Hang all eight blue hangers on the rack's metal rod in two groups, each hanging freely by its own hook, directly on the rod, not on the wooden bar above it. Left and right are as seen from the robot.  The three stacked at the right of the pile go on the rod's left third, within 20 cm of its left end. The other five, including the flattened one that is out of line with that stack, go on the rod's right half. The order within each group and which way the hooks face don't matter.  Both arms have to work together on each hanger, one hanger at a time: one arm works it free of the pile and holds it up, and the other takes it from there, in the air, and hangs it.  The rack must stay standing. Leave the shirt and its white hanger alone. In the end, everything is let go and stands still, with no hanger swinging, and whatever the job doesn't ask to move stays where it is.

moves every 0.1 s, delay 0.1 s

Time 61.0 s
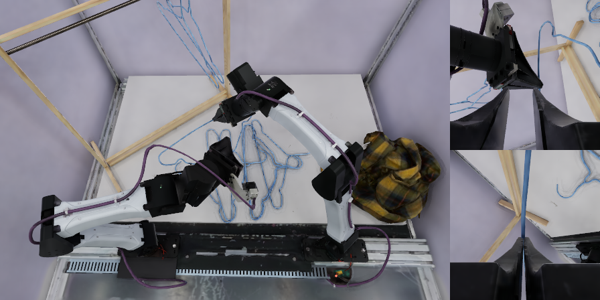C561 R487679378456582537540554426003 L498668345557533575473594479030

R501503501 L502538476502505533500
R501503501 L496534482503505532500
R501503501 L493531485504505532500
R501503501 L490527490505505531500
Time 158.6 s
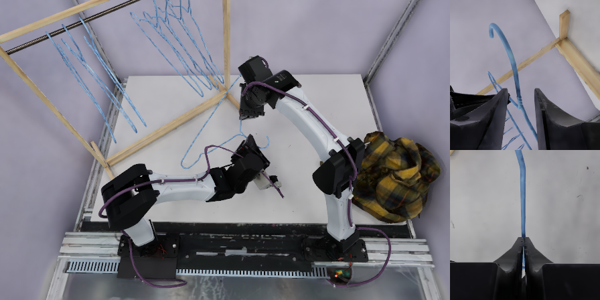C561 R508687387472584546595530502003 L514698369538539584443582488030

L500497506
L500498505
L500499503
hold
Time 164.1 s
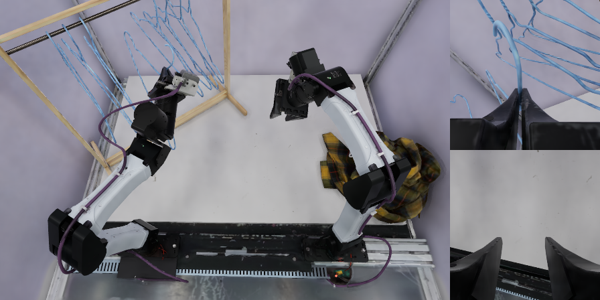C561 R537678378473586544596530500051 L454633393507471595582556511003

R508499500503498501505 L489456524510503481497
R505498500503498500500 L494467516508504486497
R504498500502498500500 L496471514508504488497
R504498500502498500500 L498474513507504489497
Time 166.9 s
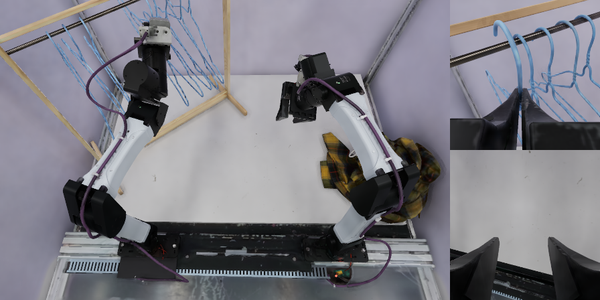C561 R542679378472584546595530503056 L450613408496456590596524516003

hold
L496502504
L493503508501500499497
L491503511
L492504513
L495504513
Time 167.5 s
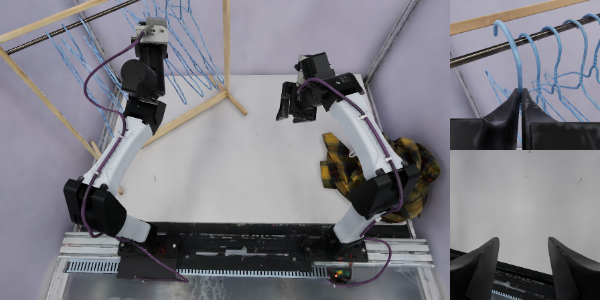C561 R542679378472584546595530503056 L447614411495456590596524517003

L496503512
L496502510
L496502509501500498497
L497503507
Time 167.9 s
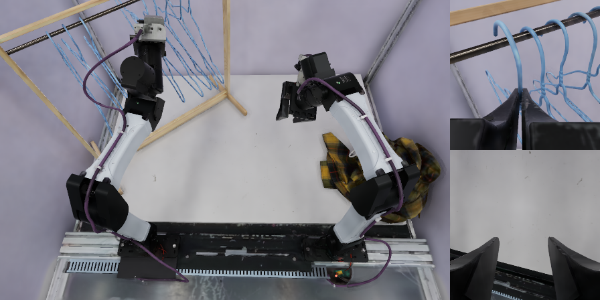C561 R542679378472584546595530503056 L445615414495456590596524517003

L498504506498500496497
L498504505495500495497
L498504503492500493497
L498507503489499492497
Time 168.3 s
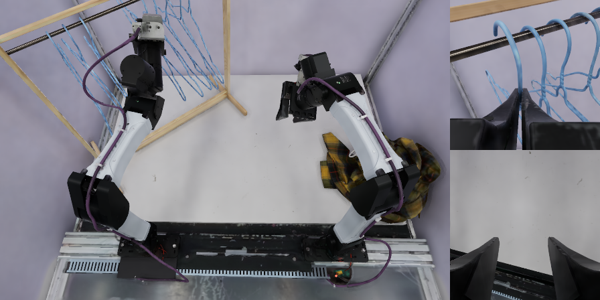C561 R542679378472584546595530503056 L445614415495457590597520515003

L498511503486499492497
L499514502484498492497
L500515501485498492497
L501516500486498492497
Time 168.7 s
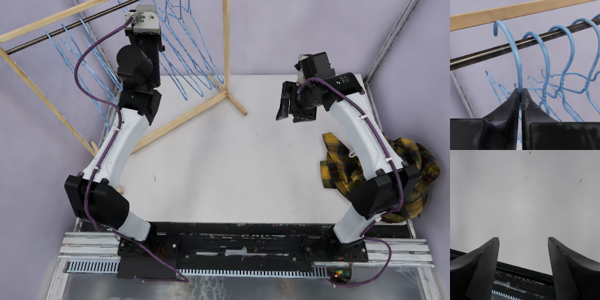C561 R542679378472584546595530503056 L445613415492466594598515513003

L500515500489498495497
L502514501492499497497
L503513501494499498497
L503510501496499499497
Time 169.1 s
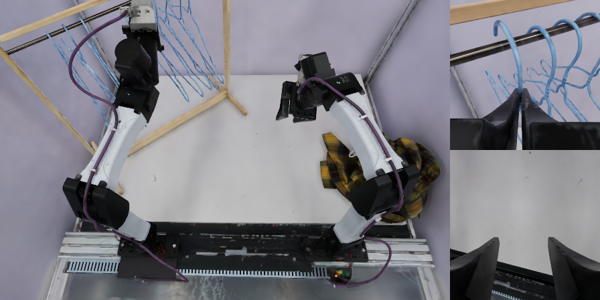C561 R542679378472584546595530503056 L444615415491473596598511513003

L502508500497499499497
L502506500
L501505500
L500503500
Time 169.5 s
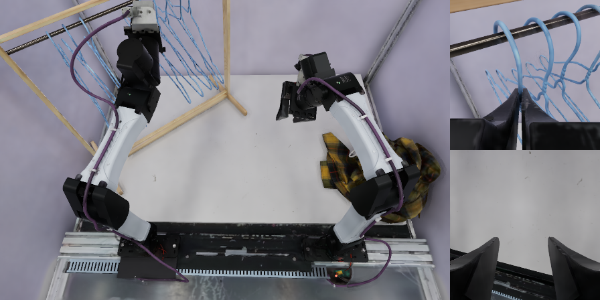C561 R542679378472584546595530503056 L445617415490475596598511513003

L500502500
L500502501
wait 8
L500502501499500501518
L500502501499500501518
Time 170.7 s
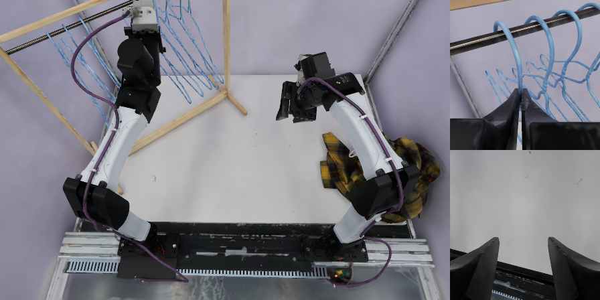C561 R542679378472584546595530503056 L445617415489475596598511514004

L500502500499500500516
hold
hold
hold
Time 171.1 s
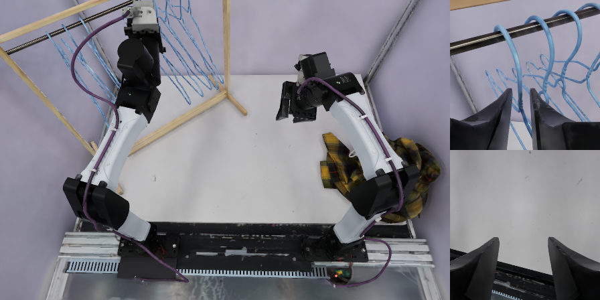C561 R542679378472584546595530503056 L445617415489475596598511514020

hold
L501503494
L501505488
L502506479
L502500469
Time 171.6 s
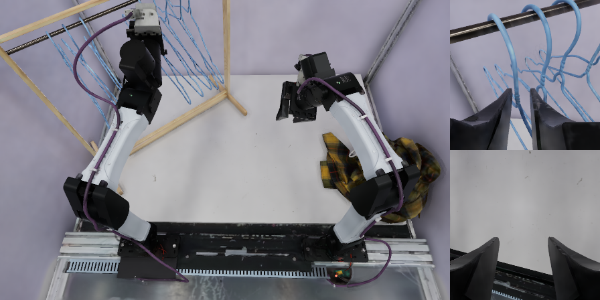C561 R542679378472584546595530503056 L445621415490478597598512513020

L501488461504499499500
L500482459506499499500
L503477461505498499513
L505475465504498500513
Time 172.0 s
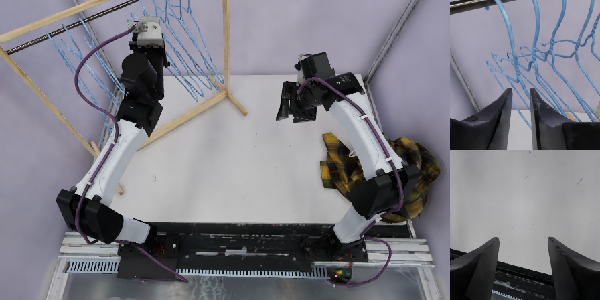C561 R542679378472584546595530503056 L448622405491478597599511511023

L509472467503497500523
L510471468502497501515
L509466467502496501524
L507460464503496501515
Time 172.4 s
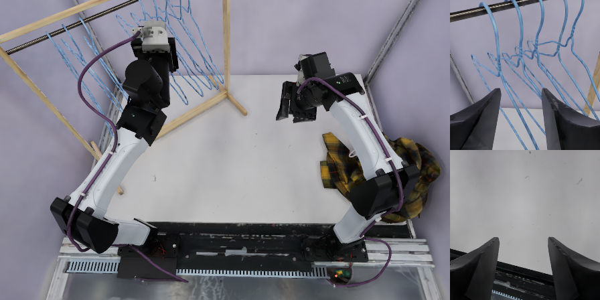C561 R542679378472584546595530503056 L454618399493478597599511510048

L499465471503496500510
L491474478503496500500
L487482486502496501500
L488487490501496501500
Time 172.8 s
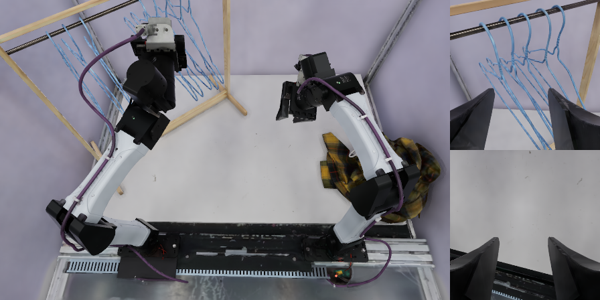C561 R542679378472584546595530503056 L458612393492477597599510511060

L490487491501497501500
L491486491502498500500
L492486492503499500500
L494489493
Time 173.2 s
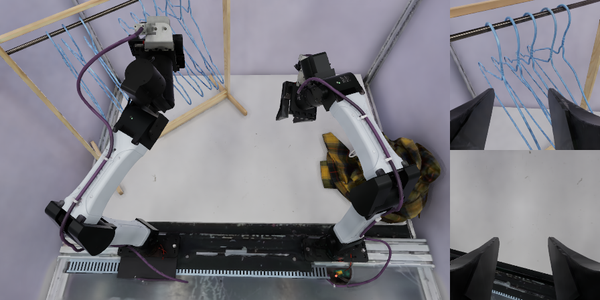C561 R542679378472584546595530503056 L456610391490477597599511513060

L496493496
L499497499
L500501502
L501502503
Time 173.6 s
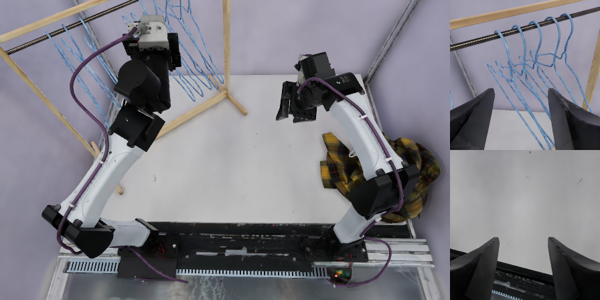C561 R542679378472584546595530503056 L455608390490475596599511513060

L501502503
L500502503
L500502502
L501502502
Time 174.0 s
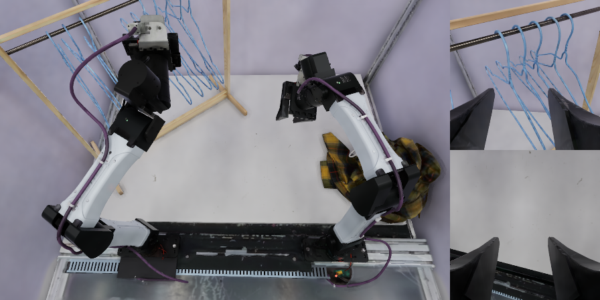C561 R542679378472584546595530503056 L455608390490475596598511513060

L502502502
L502502502
L502502502
L502502502
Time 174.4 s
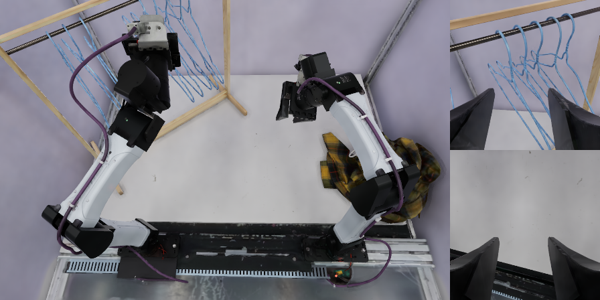C561 R542679378472584546595530503056 L455608390490475596598511513060

L502502502
L501502502
hold
hold
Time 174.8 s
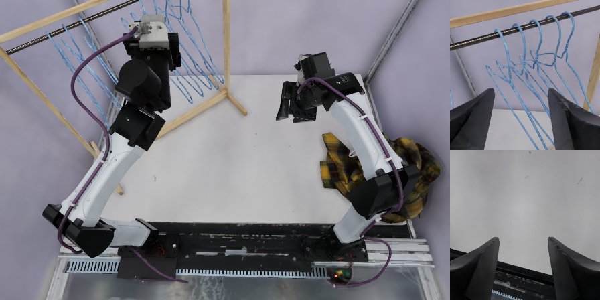C561 R542679378472584546595530503056 L455609390490475596598511513060

hold
hold
hold
hold
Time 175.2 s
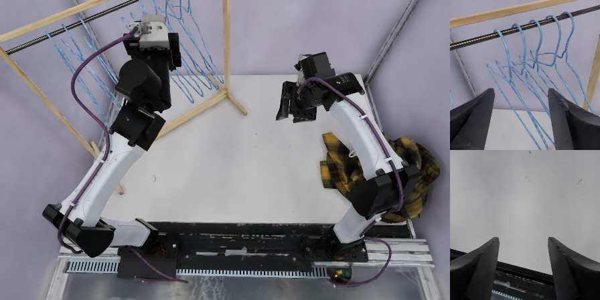C561 R542679378472584546595530503056 L455609390490475596598511513060

hold
hold
hold
hold
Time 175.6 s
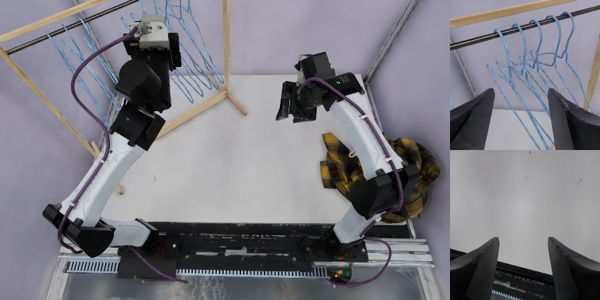C561 R542679378472584546595530503056 L455609390490475596598511513060

hold
hold
hold
hold
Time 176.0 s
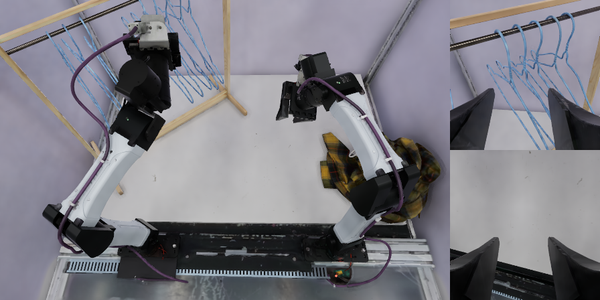C561 R542679378472584546595530503056 L455608390490475596598511514060

done
